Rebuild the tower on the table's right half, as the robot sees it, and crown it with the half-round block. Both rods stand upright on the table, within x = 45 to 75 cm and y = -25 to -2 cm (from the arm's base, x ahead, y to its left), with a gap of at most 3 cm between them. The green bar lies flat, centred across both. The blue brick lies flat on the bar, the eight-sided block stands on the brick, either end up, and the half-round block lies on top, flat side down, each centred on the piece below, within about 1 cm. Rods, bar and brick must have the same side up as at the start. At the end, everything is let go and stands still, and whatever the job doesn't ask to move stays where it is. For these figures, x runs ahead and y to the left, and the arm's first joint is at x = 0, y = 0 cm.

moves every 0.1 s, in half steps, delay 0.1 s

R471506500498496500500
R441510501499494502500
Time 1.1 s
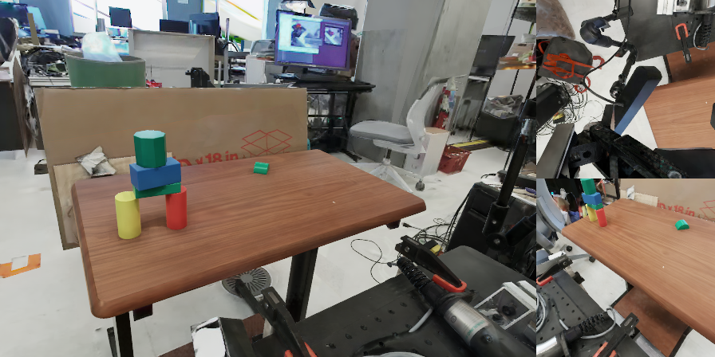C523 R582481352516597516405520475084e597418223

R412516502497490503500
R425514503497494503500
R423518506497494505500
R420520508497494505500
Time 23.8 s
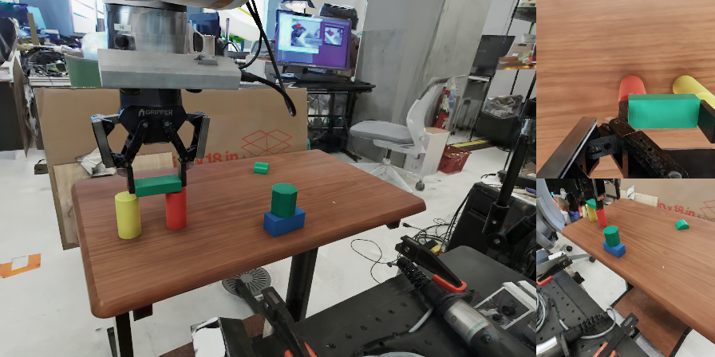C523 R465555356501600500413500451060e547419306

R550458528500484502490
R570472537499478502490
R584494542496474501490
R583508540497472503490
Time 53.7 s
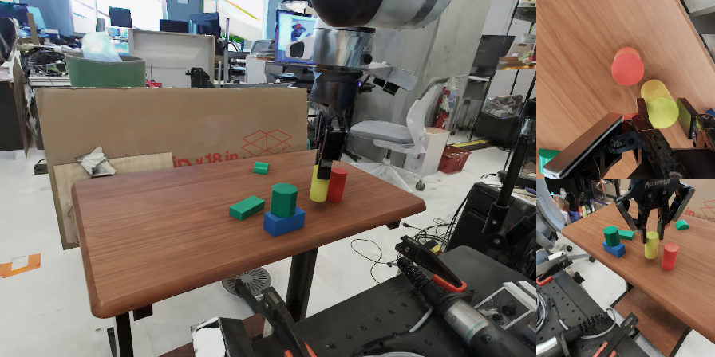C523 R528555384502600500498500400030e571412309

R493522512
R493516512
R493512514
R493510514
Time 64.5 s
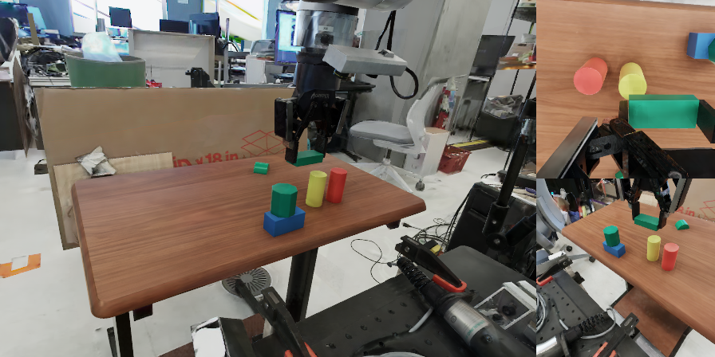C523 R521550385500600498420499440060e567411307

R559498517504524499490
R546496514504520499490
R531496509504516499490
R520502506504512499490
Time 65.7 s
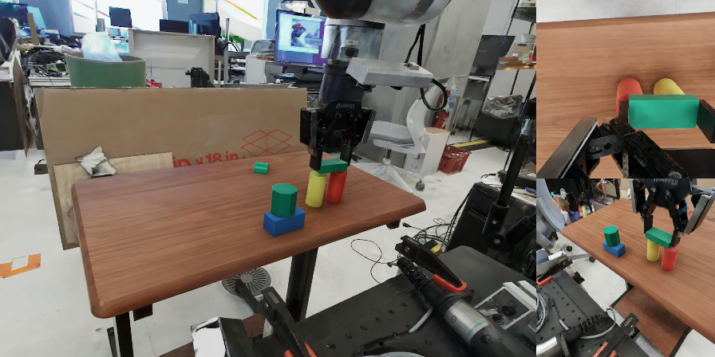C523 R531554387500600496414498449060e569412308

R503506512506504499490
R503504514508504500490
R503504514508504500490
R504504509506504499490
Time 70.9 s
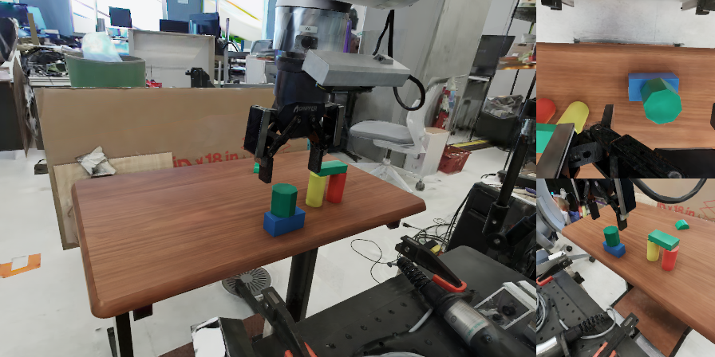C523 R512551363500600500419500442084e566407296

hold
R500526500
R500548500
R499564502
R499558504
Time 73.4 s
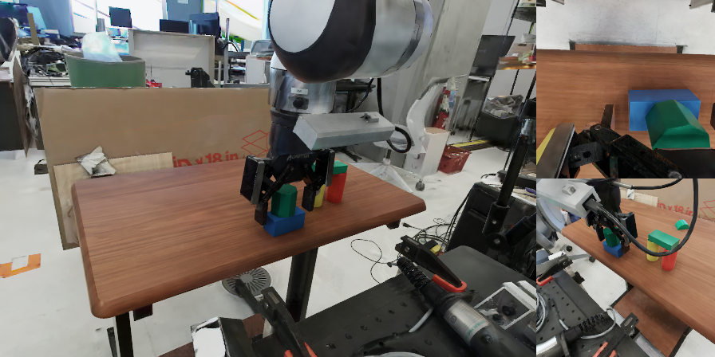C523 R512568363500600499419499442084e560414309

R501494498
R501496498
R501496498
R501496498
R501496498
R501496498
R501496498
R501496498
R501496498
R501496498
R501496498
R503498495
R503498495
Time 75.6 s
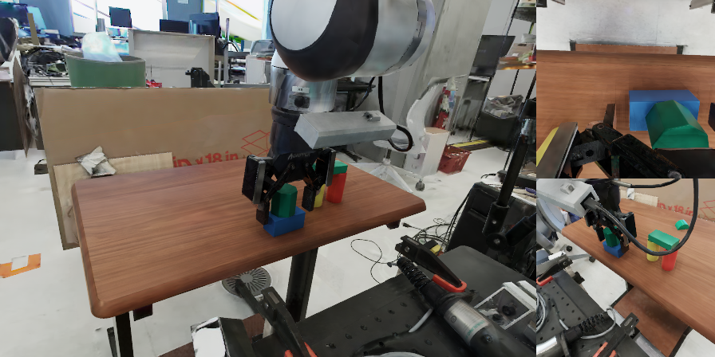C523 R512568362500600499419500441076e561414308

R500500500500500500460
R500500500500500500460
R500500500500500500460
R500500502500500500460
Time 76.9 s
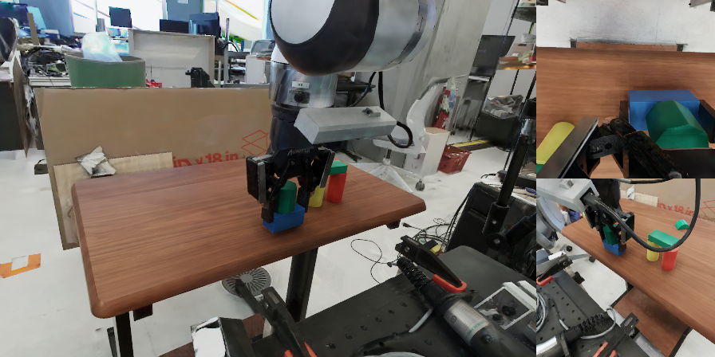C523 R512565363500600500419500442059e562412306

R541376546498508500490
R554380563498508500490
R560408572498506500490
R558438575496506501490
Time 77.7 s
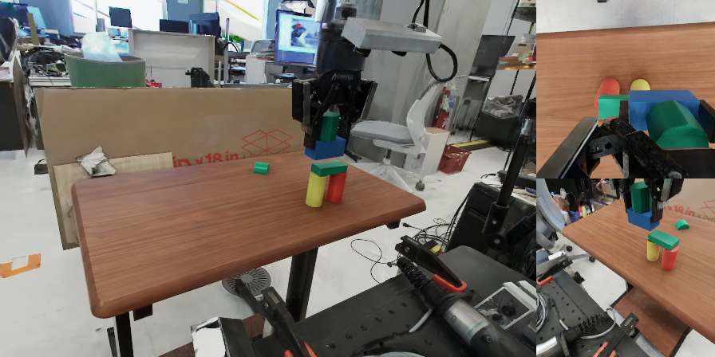C523 R527541380501600502414502450059e571406295

R522514550495500503490
R514516544494500501490
R503516532492498502490
R497522523494498501490
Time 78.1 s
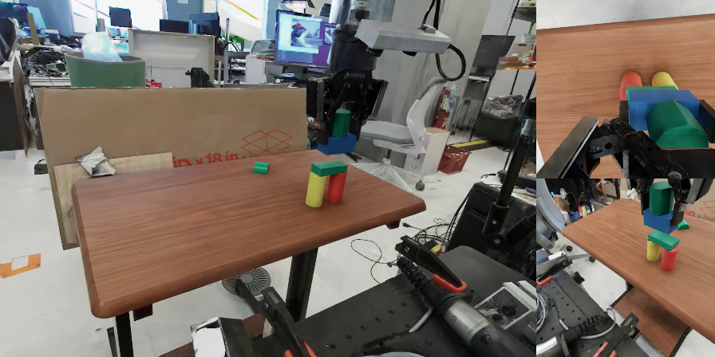C523 R532542386501600502413502452059e572406298

R491526516495498503490
R493530512495498503490
R491532512
R491532516
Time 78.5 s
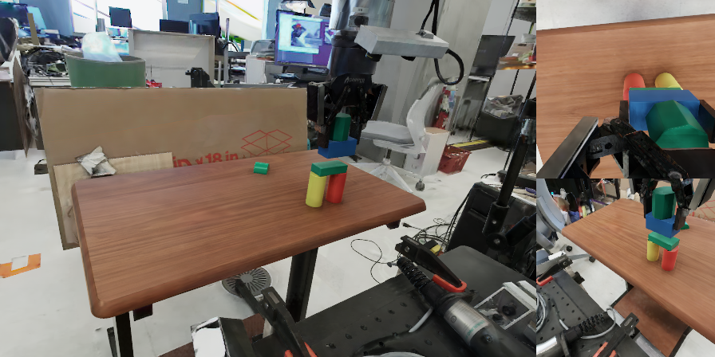C523 R533544386502600500412502452059e571407300

R490532519
R490528519
R490522519
R490516519
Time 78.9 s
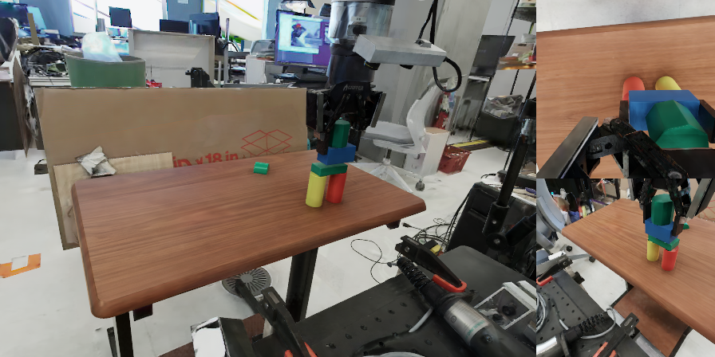C523 R533546386502600500412501452059e571408302

R490512519
R492510518
R491510516
R494510510
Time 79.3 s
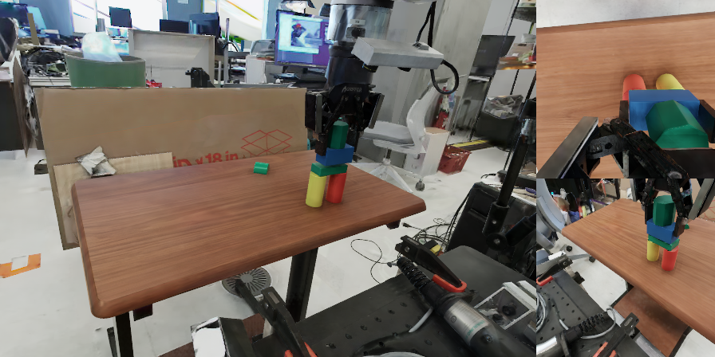C523 R532547388501600500413501451059e571409303

R495506505
R496502501
hold
R497496497
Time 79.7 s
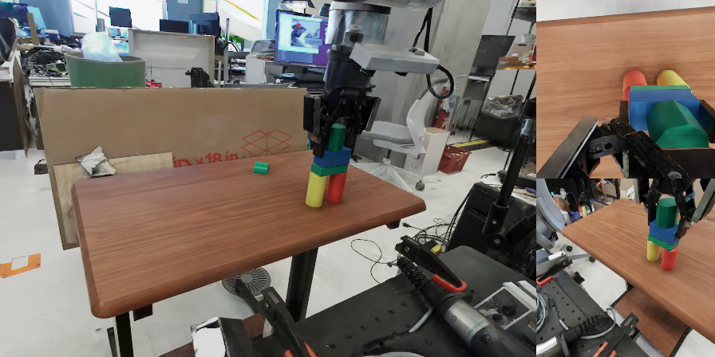C523 R532549389500600499413499451059e570410305

R499496496
R499498496
R501498496
R501498496
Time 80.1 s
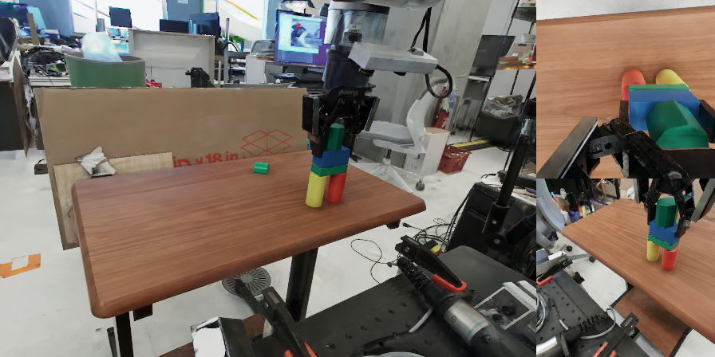C523 R531549389500600499413499451059e570410305

R503498497
R503498497
R501498498
R501498496
R501498496
R501498496
R501498496
R501498496
R501498496
R501498496
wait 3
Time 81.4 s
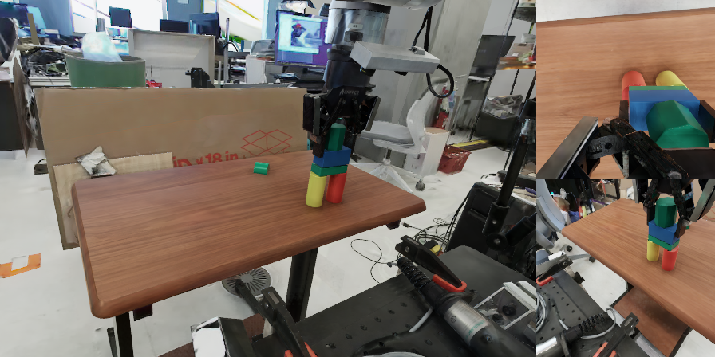C523 R532548388500600499413500451059e570410305

hold
hold
hold
R499500502500500500525
R499498502500500500525
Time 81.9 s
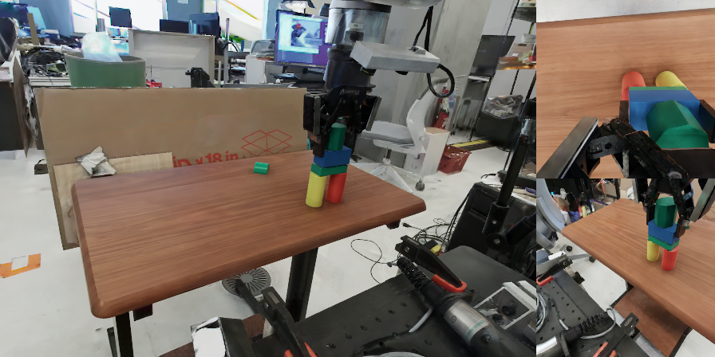C523 R532548388500600499413500451059e570409304

R499450502500500500525
R499402502500500500518
R478404521500510498509
R458424541500518498500
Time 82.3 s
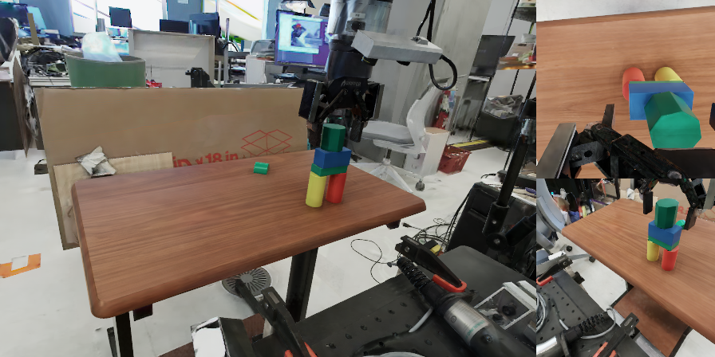C523 R532542389500600500412500452083e571408302

R439458555498526499500
R449490547496520499500
R448518557493522497500
R444534566493526497500
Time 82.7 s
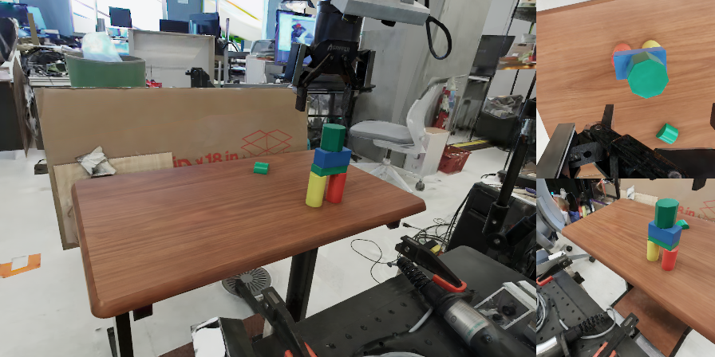C523 R525532394499600502408500461083e570408300

R436542578493530497500
R448538568493524496500
R450550569495524495500
R453558571495526495500
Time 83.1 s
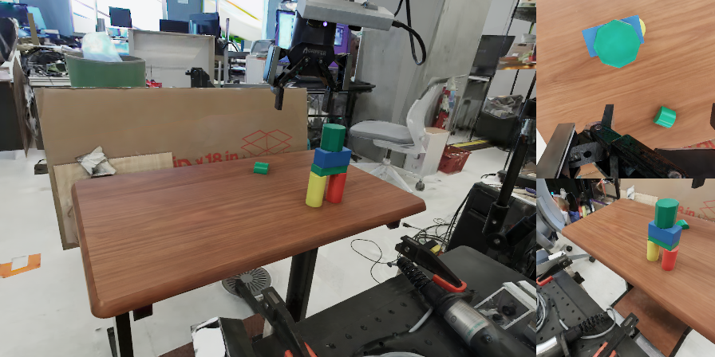C523 R516535401497600501403498474083e566412308

R452566575497530495500
R464558564496522493500
R467570561496522493500
R468580559496526493500
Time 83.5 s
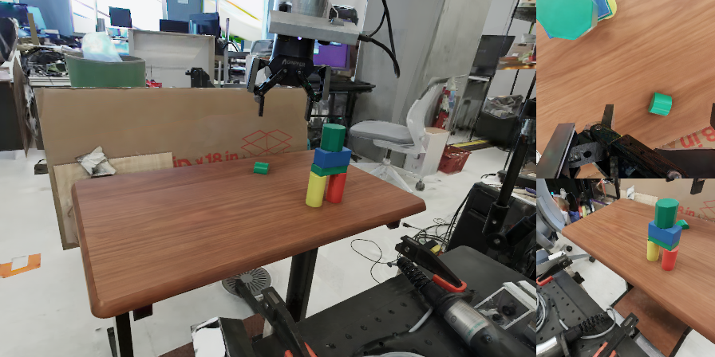C523 R509541408497600501401497488083e562418316

R467590561496530493500
R475578553496522493500
R478584548498522492500
R485582542499520494500
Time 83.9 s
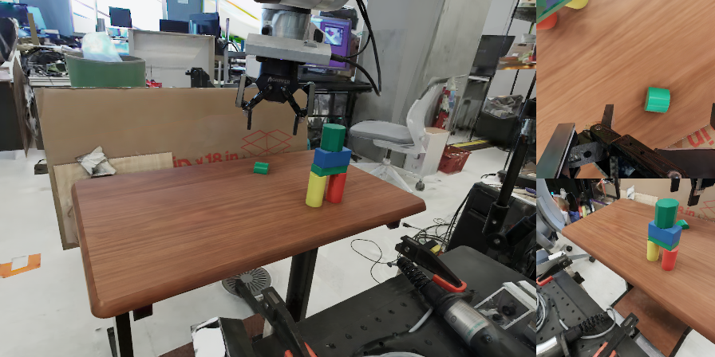C523 R504550413497600500400497501083e557425323

R488580538499520494500
R490576535501518496500
R489568533501516496500
R493558530501512496500
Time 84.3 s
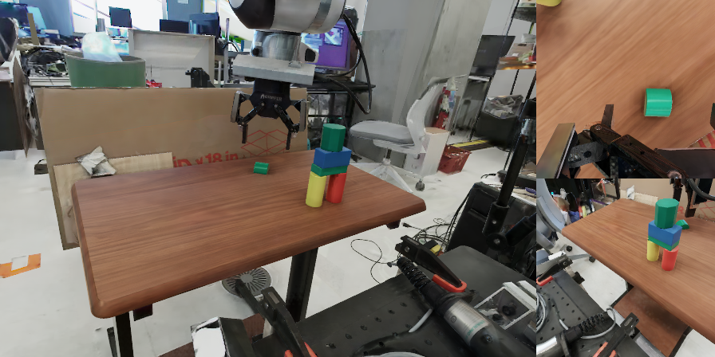C523 R502559416498600499401498512083e554431327

R494550526501508496500
R497546523
R501544520
R502542518
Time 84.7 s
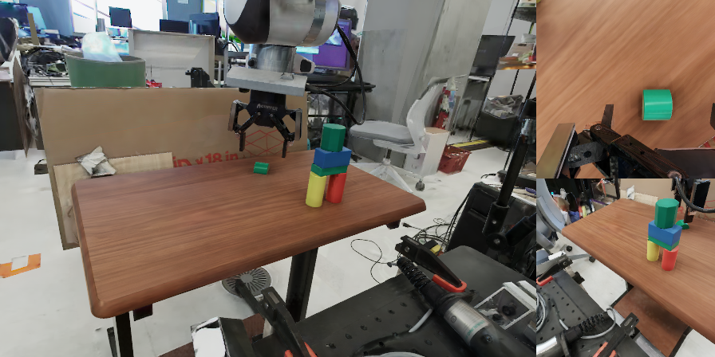C523 R501563417499600499401499516083e552435329

R502542516
R502542516
R502536516
R504532516
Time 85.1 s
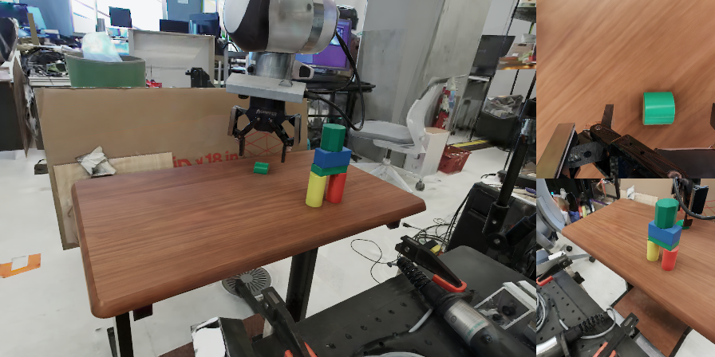C523 R501566417499600499401499516083e551436330

R504526516
R504524516
R503522514
R503524514
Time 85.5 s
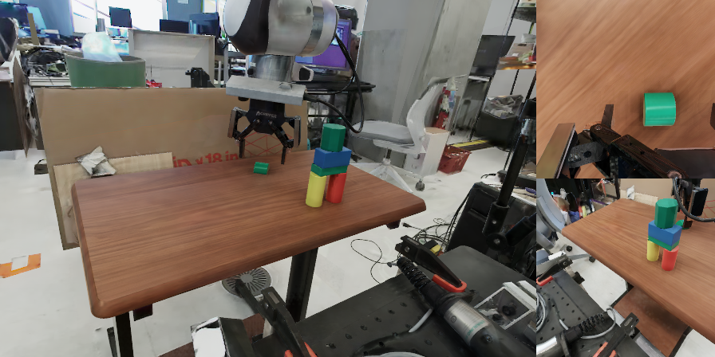C523 R501567418499600499401499516083e551437331

R503522512
R502516510
R501508506
R501502504
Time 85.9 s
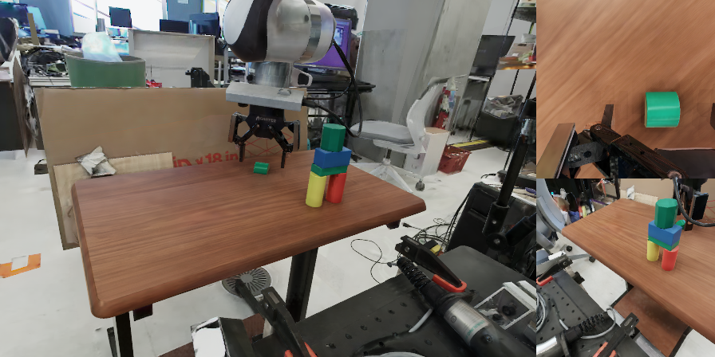C523 R501570419500600499401500516083e550439332

hold
R501494498
R501496498
R503496495
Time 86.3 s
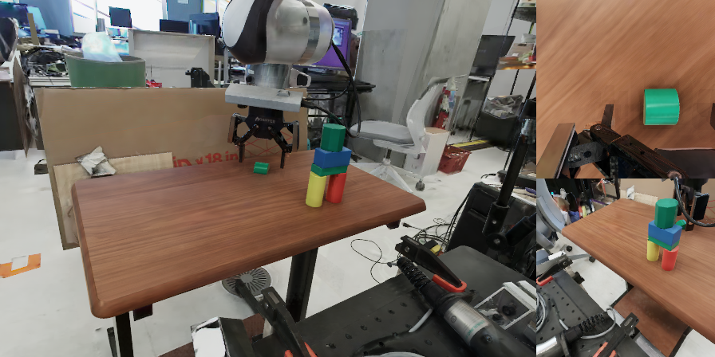C523 R501570420500600500401500516083e550440332

R503496495
R503496495
R503496495
R503496495
R503496495
R503496495
R503496495
R503496495
R503496495
R503498495
R501498496
R501500496
hold
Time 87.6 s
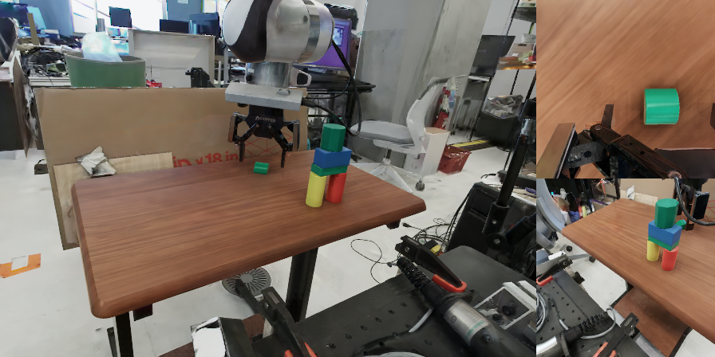C523 R501569420500600500401500516083e550440332

hold
hold
hold
R499500502500500502460
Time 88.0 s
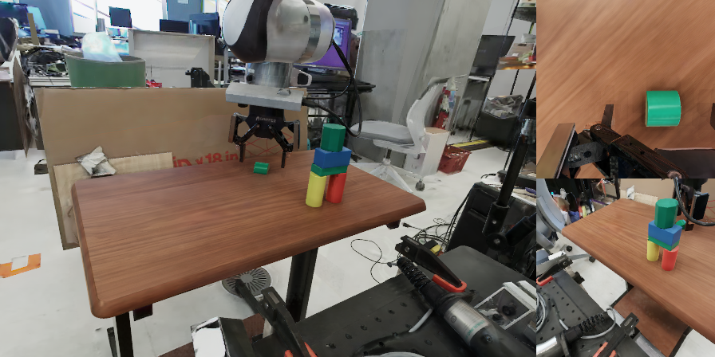C523 R501569419500600499401501516083e550440332

R499500502500500502460
R499500502500500502460
R498500500500500500460
R498500500500500500460
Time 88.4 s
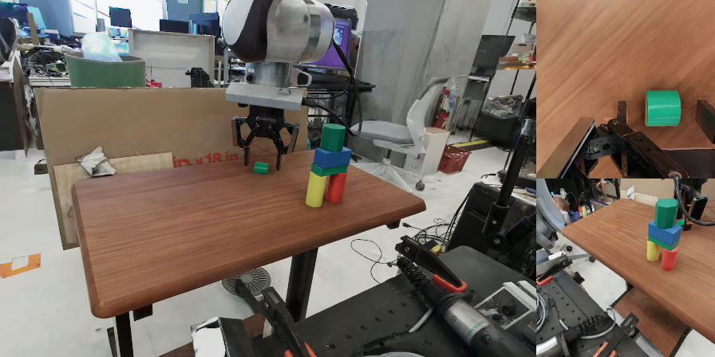C523 R501569419500600499401501516058e550440332

R498502500500500500460
R498502500500500500460
R498500500500500500465
R498502500500500500471
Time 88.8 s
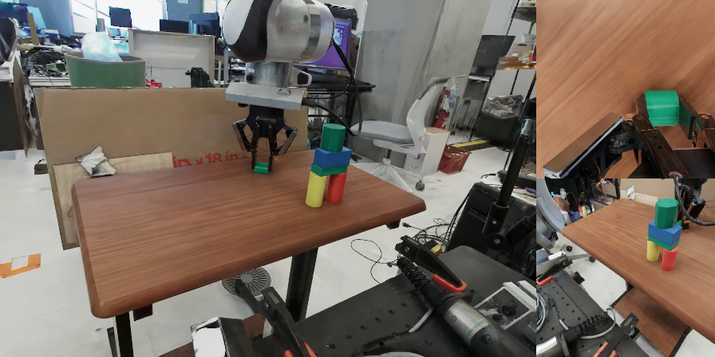C523 R501569419500600499401501516029e550439332

R498502500500500500471
R498502500500500500471
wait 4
R500478502
R500454502
R507412494
R515380484
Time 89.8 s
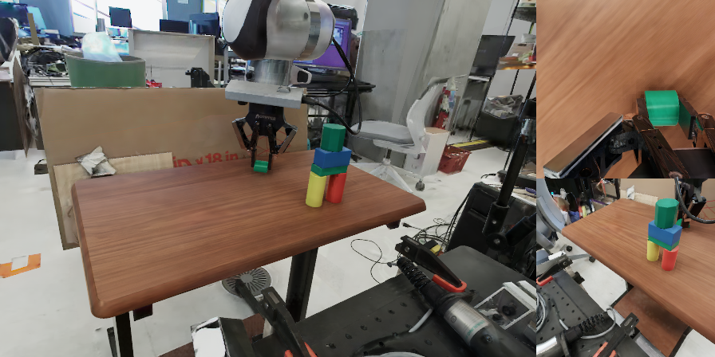C523 R501567420500600500401500516029e551438331

R528360469
R541354454
R555364436
R569374425
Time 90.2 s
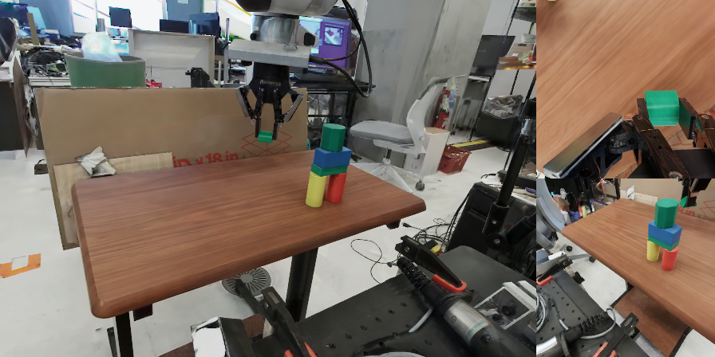C523 R503549418501600501401500516029e554428324

R582392413
R590406403
R590430401
R588448402497496503490
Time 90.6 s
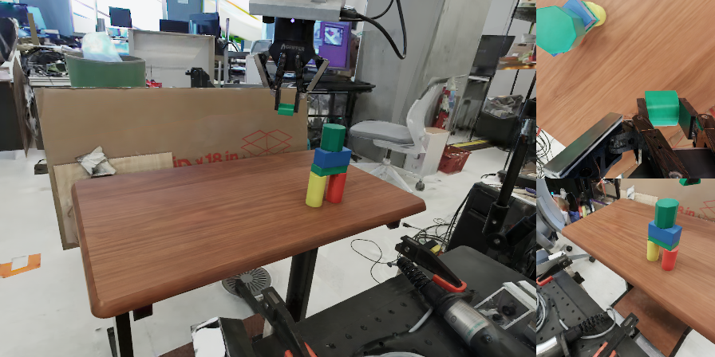C523 R512533409502600501402501518029e562416313

R580462410497496505490
R571478418497496505490
R561488428499496506490
R552496441501496506490
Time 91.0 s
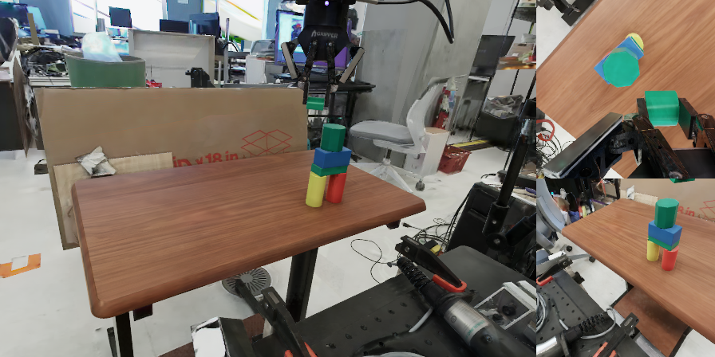C523 R524528397503600499402503517029e568408301

R542498451501496506490
R534498461501496506490
R521496477502496508490
R512502491504498507490
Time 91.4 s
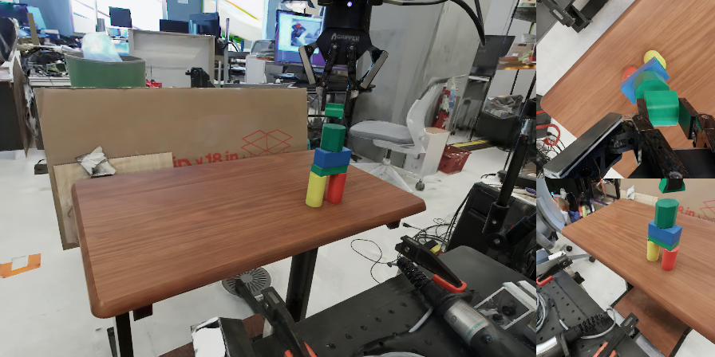C523 R530529389503600498402503517029e572406295

R506506499504498507490
R503512503503498505490
R501514504501498506490
R501516506501498506490
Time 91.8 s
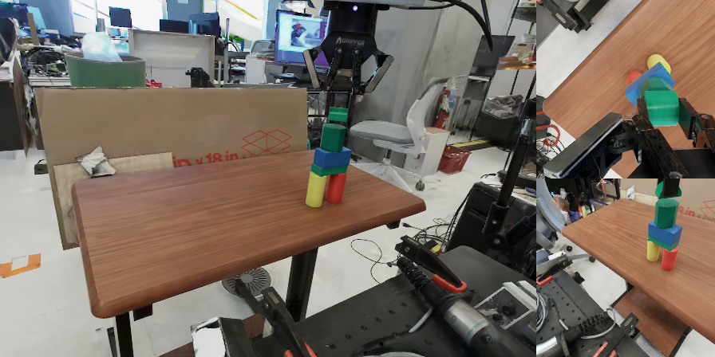C523 R531530388502600499401503517029e572405294

R500518508501498506490
R498516511501498506490
R499512513501498506490
R497508515
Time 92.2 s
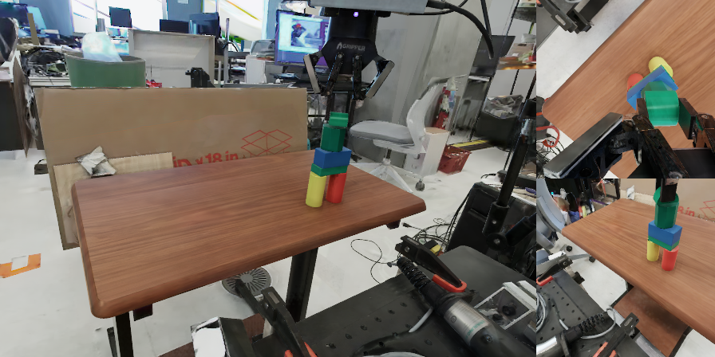C523 R531532387502600499401502517029e572405294

R497506515
R497504515
R497504515
R499504513
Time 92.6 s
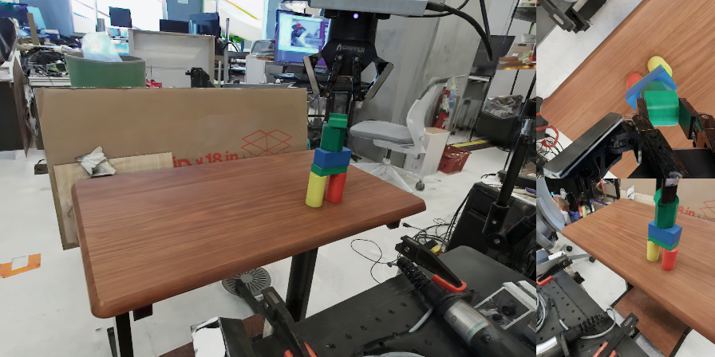C523 R531532387501600499401501517029e572405294

R500504508
R497502507
R497500503
R497498503
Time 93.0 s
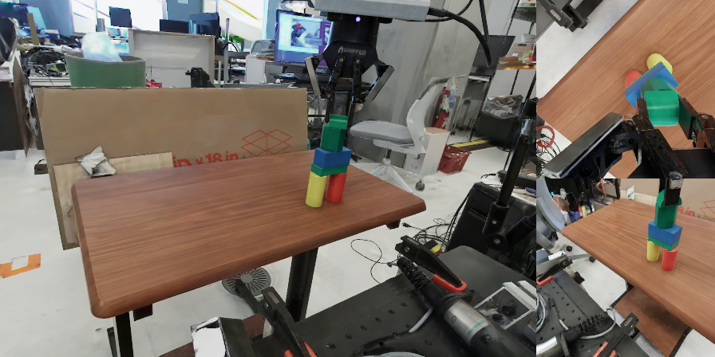C523 R531533388500600499401500516029e572405295

R497496503
R496498501
hold
hold
